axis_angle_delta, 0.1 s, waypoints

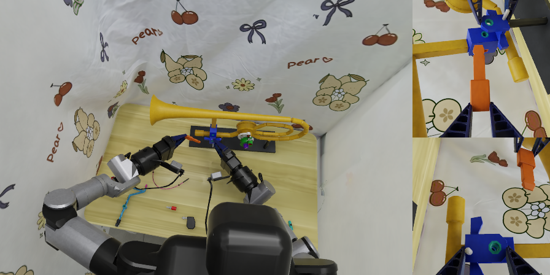R 508 44 164, 70 71 0, 0 0 100, 41. L 499 165 217, 65 -70 -30, -21 22 -95, 19. Camera 20 56 1292, 41 2 -91, 7 -100 1

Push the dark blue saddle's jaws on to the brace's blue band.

right position: 0.0 0.0 0.1; rotation: 0.57 -0.16 -0.81 0.2; gripper: 0.0
left position: 1.1 -0.3 -0.6; rotation: 0.10 -0.80 0.59 0.8; gripper: 0.0
